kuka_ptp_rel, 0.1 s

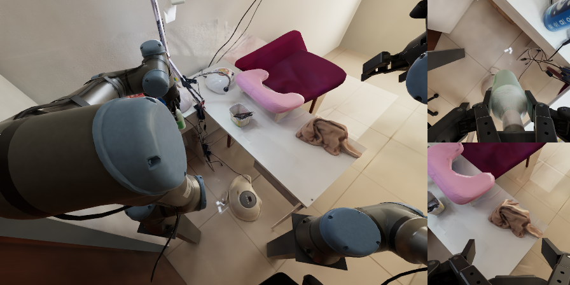R joints -73 -53 -112 -76 82 14, 369 -370 434, 49 0 -87, -1 -100 0, 87. L joints -70 -79 -122 -69 90 -70, 408 309 194, 0 0 -100, 100 -1 0, 47. Camera -118 2 763, 56 16 -82, 16 -98 -8

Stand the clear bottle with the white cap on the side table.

L: PTP_REL {A1 -4.09, A2 -1.21, A3 0.32, A4 0.80, A5 0.05, A6 -1.79}
L: GRIP(6.7)
